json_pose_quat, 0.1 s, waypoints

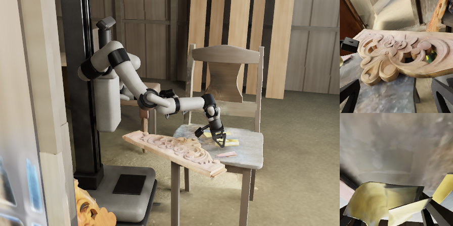R 561 -62 36, 32 5 -95, -12 99 1, 64. L 315 106 111, 3 -96 -26, -95 6 -31, 89. Camera 479 -1818 827, -9 93 -34, 100 10 0
{"right": {"position": [0.561, -0.062, 0.036], "rotation": [0.165, -0.061, 0.984, 0.015], "gripper": 0.064}, "left": {"position": [0.315, 0.106, 0.111], "rotation": [0.347, 0.472, -0.639, 0.499], "gripper": 0.089}}

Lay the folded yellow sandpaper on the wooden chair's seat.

{"right": {"position": [0.545, -0.055, 0.088], "rotation": [0.193, -0.147, 0.970, -0.025], "gripper": 0.056}, "left": {"position": [0.316, 0.106, 0.112], "rotation": [0.348, 0.473, -0.641, 0.495]}}
